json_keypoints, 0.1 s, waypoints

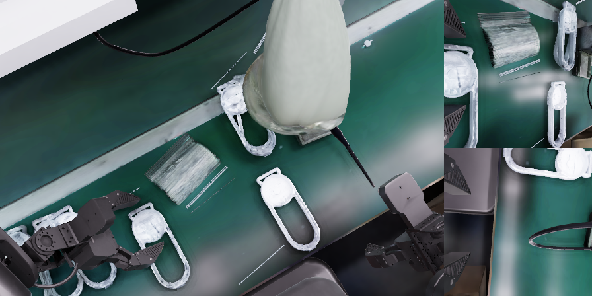R 103 -320 50, 20 -1 -98, 8 -100 2, 81. L 349 55 14, 0 -67 -74, -100 0 -1, 91. Camera 146 11 1051, 25 -14 -96, -49 -87 0
{"right": {"points": [78.3, -318.9, 167.7, 98.8, -269.4, 49.0, 106.6, -370.4, 51.4]}, "left": {"points": [348.4, 134.9, 103.5, 293.4, 54.9, 13.8, 404.3, 54.6, 14.6]}}

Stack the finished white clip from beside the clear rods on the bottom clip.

{"right": {"points": [78.0, -318.9, 167.5, 98.4, -269.3, 48.8, 106.4, -370.5, 51.3]}, "left": {"points": [348.0, 134.7, 103.5, 309.6, 54.4, 14.1, 387.6, 54.3, 14.7]}}
